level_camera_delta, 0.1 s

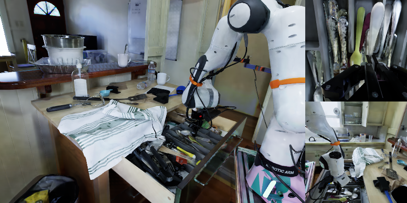R 282 553 884, 2 100 0, -72 1 -70, 8. Camera 442, 2 37 93, 100 -6 0

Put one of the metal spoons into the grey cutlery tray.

R491513518501501502492
